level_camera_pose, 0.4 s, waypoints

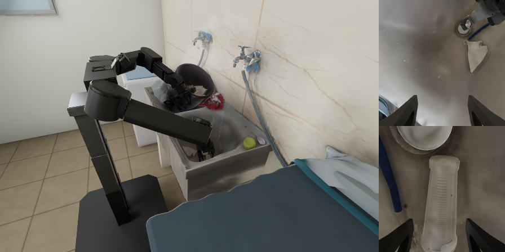R 113 803 825, 23 96 -17, 97 -22 9, 55. L -12 556 1050, 39 91 -16, -52 7 -85, 53. Camera 855, 0 56 83, 100 0 0
R528701456523596483597478509055 L497639512539591484448507415053

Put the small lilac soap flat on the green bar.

R529699457522596484597479508056 L497639512539591484448507415055
